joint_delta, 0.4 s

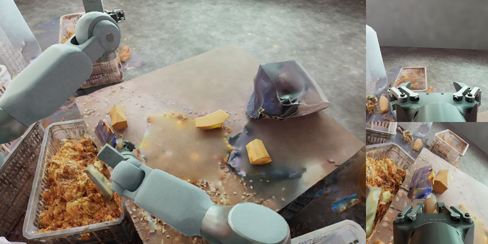R joints 6 83 -70 71 60 -29 21, 658 199 110, 67 46 -58, 74 -50 46, 27. L joints -23 -74 35 -44 -85 24 -55, 907 280 483, 86 41 -29, 43 -90 0, 94. Camera 187 -134 866, 63 13 -76, 20 -98 0

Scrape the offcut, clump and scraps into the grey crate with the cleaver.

R512479490490519523467473 L500500500500500500500501
